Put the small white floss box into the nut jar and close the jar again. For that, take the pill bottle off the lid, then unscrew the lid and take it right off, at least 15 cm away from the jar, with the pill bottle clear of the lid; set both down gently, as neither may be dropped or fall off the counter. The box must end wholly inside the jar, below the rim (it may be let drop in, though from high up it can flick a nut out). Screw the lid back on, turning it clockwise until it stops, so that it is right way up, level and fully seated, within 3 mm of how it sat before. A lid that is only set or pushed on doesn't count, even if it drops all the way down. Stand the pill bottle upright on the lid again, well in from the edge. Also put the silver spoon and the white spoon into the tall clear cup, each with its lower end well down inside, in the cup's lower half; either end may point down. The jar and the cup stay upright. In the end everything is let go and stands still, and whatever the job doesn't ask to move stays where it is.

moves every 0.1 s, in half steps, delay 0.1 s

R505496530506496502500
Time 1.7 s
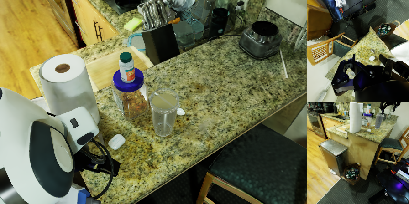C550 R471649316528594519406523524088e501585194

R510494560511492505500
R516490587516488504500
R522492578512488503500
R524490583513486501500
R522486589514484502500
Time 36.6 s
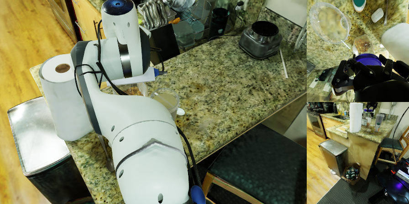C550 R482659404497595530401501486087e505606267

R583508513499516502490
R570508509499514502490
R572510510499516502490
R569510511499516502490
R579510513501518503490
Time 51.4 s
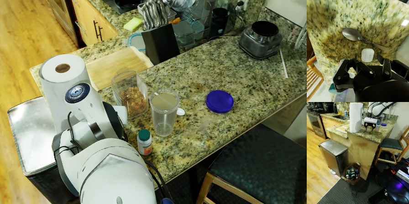C550 R470704369516597519425500566076e499597254

R503504514500496500460
R501504513500496500460
R501504513500496500460
R498504510500498500460
R497502507500500500470
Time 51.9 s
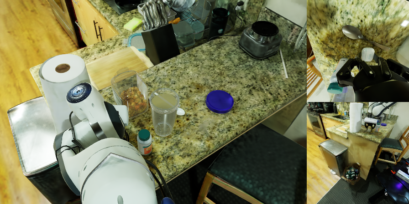C550 R470705371516597519424500565045e499597255

R496502505500500500477
R496502500500500500478
R496502500498500499478
R496502498
hold
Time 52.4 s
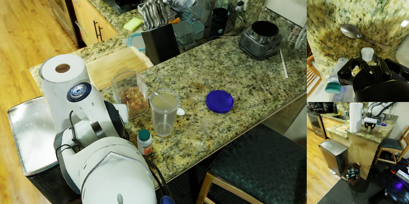C550 R470705371516597519424500564044e498597255

R500502496
R502502496
R502474494
R503446493
R501420492
R501400487
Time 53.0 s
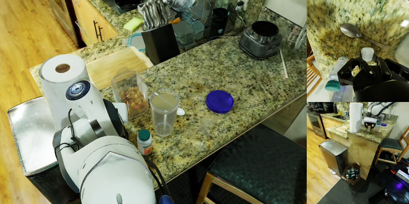C550 R470702372517597519424501564044e498597255

R498416484
R498440480
R496466479
R496482479
R497486481
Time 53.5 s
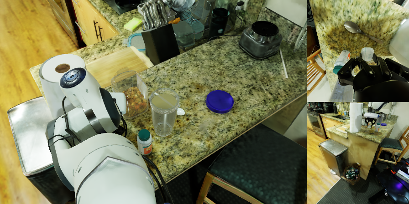C550 R470693373518596520424501564044e498596252

R497486481
R498486484
R499486487
R502492490
R505498493
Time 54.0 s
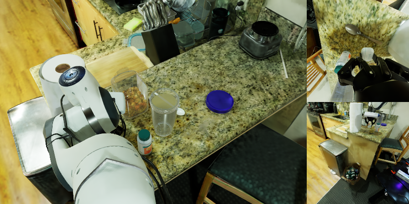C550 R469691371517597519424501565044e499595251

R506504496
R503506497
R500504500
hold
R497500503
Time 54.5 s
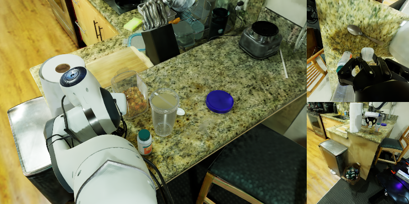C550 R470691370517597518424501565044e499594251

R498498504
R498498504
R498498504
R500500504
R498500504
R498502504
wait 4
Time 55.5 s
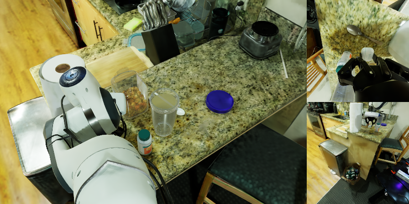C550 R470691370516597518424500564044e499594250

R510468517504484500490
R519432532507468499490
R529400545508454497490
R531380550510448498490
R528374553510446498490
R526378552508446497490
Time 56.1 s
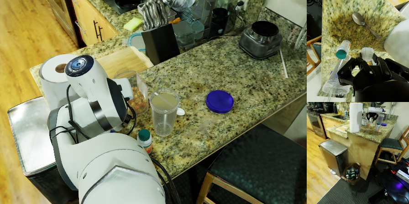C550 R474678377512596527411498546044e501593248

R524386557508444497490
R522394563506444496490
R517418574503450497490
R512438585502454496490
R506458589499460497490
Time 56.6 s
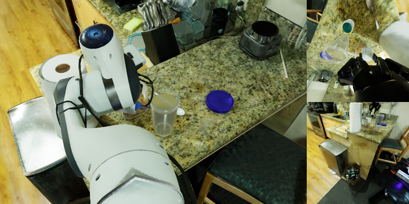C550 R480656388503593538401498511044e504593248

R499480601499464497490
R496492609498468499490
R495498612498470499490
R494508614496476500490
R492518614496480500490
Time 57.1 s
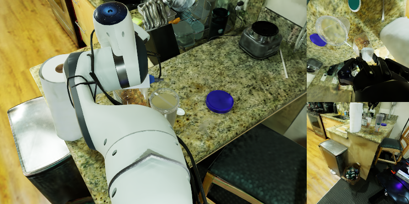C550 R481652402498592540400501493044e505599259

R491538596491488501490
R489556578485492500490
R490550554487496499490
R491550537488498497490
R496548524491500496490
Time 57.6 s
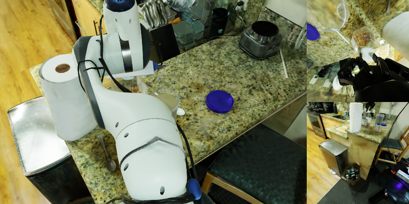C550 R480658414494594535401499486044e504615274

R501544513489500495490
R503536508492500494490
R504532506493500495490
R505530504496500494490
R504530502496500494490
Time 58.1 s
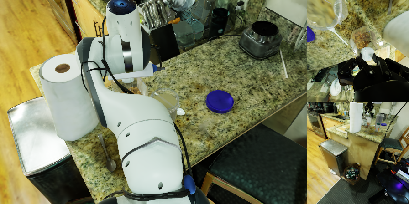C550 R479664416493595531401497486044e503622279

R504530502496500494490
R504532502496500494490
R504534502496500494490
R504528502498500495490
R504524502499500493490
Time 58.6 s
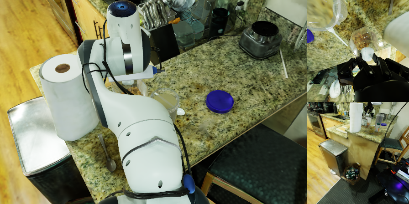C550 R479667416493595530401497486044e503623280

R503518503499500493490
R504516502499500493490
R505514504499500493514
R505514504499500493514
R505512504500500494514
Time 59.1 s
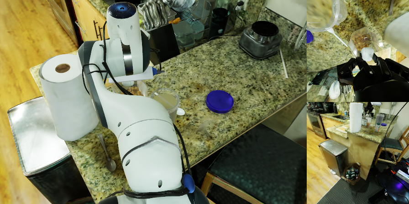C550 R479668416494595529401498486052e503623280

R505510504500500496507
R503504503
R503500503
R503498503
hold
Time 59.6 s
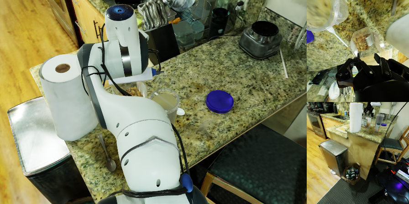C550 R479670417496596529401500485058e502624280

hold
hold
hold
R500500496
R500500496
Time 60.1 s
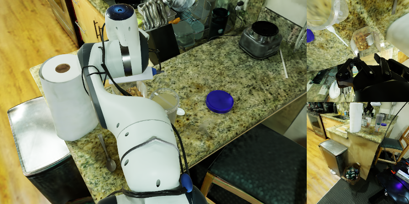C550 R479670417496595530401500486058e502624280

R500500496
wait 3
R506466492508502501500
R512434486514502502500
R541424480516506502530
R568432467514508502530
R562458465507508503526
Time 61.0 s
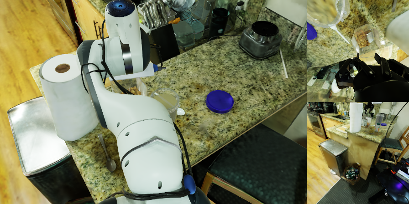C550 R482662418496594535401501486066e504620278

R569486464503510503517
R571506464500510504508
R578514468500510506500
R559514472500508506500
R563510472500508506500
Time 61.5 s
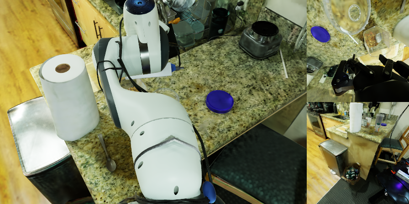C550 R497659415499593536400502493088e509612272

R567508474502508505500
R577508471502508505500
R561506473502506505500
R565506473500506506500
R567506474500506506500
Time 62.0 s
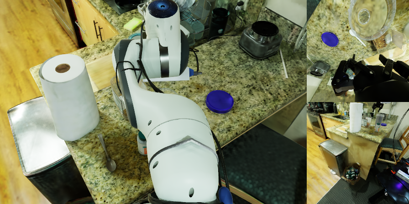C550 R512660412502594535400502500088e514609270

R578506474500506504500
R560506475500504504500
R563510474500504504500
R563516474500506504500
R572520472500508504500
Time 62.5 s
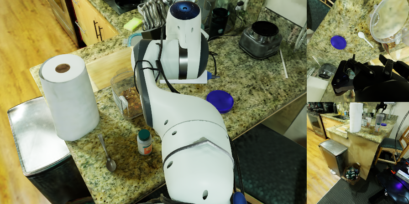C550 R527662410504594533400502506088e518608268

R576534473501508507500
R573546474501510507500
R569556474502510505500
R562564476502510505500
R555570477502510505500
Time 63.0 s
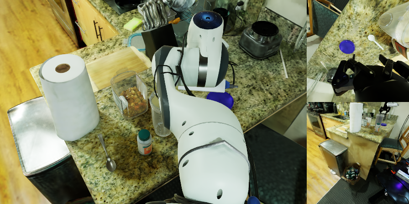C550 R544670407506595531401502514088e522608268

R552574478502512505500
R537556485502508505500
R536558487504510506500
R539562490503512508500
R548570489503514508500
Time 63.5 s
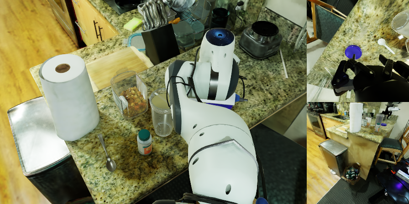C550 R553680404508595529402503518088e525609268

R538558492504514506500
R539564495504514506500
R536568496504514506500
R536570496504514506500
R532570502504512506500
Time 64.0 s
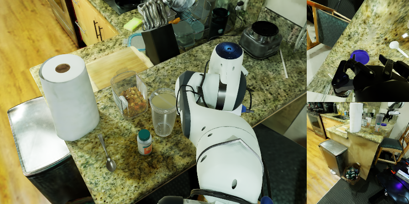C550 R562692402510596527403503525088e527612269

R523562507507510505500
R514552512507508505500
R508542512507506505500
R505532515507506505500
R504524517507506505500
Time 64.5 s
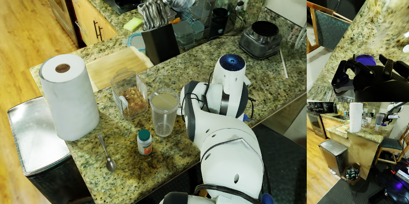C550 R566702402510596526404503528088e530616272

R504520521507506505500
R503518523507504505500
R505518524507504505500
R505520524507504505500
R504516521507504503500
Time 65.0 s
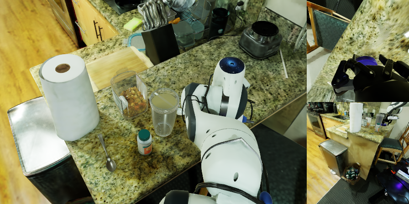C550 R567706403510596526404502528088e530618274

R501510518507504503500
R500506515507504503500
R501502513506504502500
R499500513506504502500
R499502513505504504500
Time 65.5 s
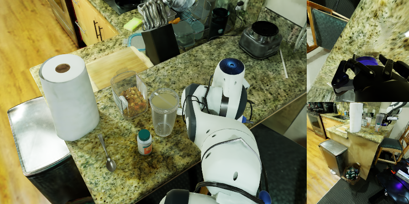C550 R567707404510596526404502528088e531620275

R498504510505504504500
R499504508
R498502504
hold
hold
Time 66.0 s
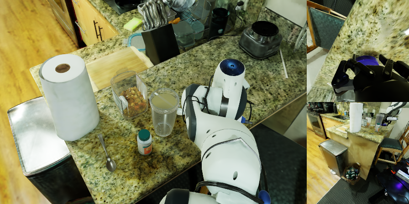C550 R567708406509596528405500530088e531620275

hold
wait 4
R501500507
R505502515
R509502521
R510506524
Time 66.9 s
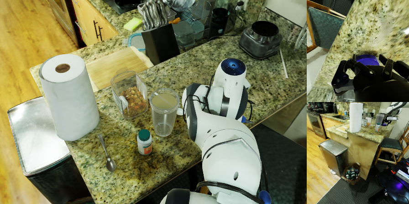C550 R568707407509595529405500531088e531621275

R507506520
R506506516
R502504510
R502504505
R499504502
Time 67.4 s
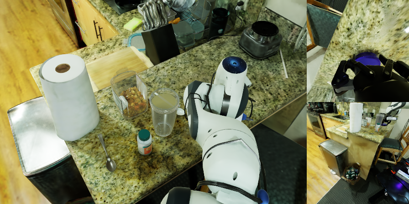C550 R569707410509595530405499531088e532625277

R498504499
R499504497
R497504497
R499502497
hold
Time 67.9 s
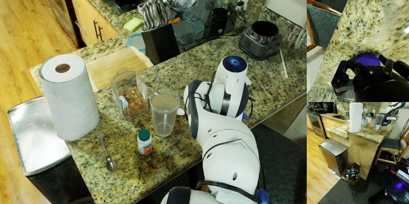C550 R569708410509595529405499531088e532626278

R498498499
R498494499
R498486499501498498483
R499480497501498498483
R500474496501498498486
